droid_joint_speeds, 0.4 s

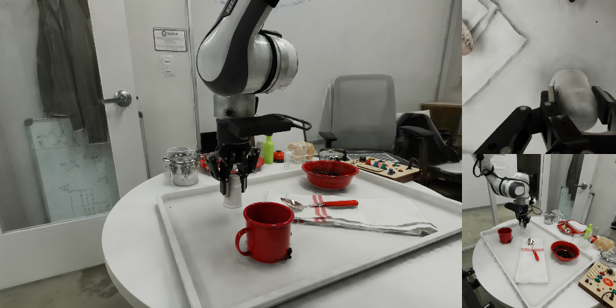R joints 31 38 -12 -105 14 143 6, 615 220 81, 2 3 -100, -9 100 3, 38. Camera 129 483 311, 85 -46 -26, -48 -88 -3

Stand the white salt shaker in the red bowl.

[0.00, 0.00, 0.00, 0.00, -0.01, 0.01, 0.01, 0.99]
